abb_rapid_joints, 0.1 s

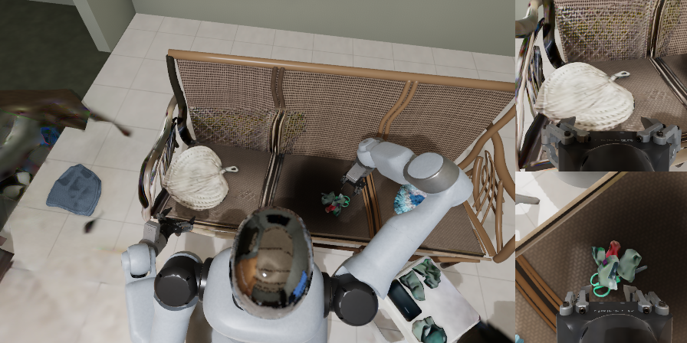R joints -126 -58 46 83 16 29 -38, 488 -328 107, -5 1 -100, 60 80 -2, 50. L joints 114 -82 -73 -135 -14 35 44, 303 333 153, 79 -20 -57, -23 -97 2, 102. Camera -124 23 1285, 49 3 -87, 10 -99 2
T_ROB_R: MoveAbsJ [-126.2,-57.7,46.4,83.4,16.4,28.6,-38.4], vmax, fine, tool0;
T_ROB_R: g_MoveTo 49.5;
T_ROB_L: MoveAbsJ [113.6,-81.6,-73.2,-135.4,-13.8,34.8,43.8], vmax, fine, tool0;
T_ROB_L: g_MoveTo 101.8;

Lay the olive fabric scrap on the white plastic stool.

T_ROB_R: MoveAbsJ [-131.5,-59.1,46.9,81.7,15.8,25.2,-36.0], vmax, fine, tool0;
T_ROB_R: g_MoveTo 48.3;
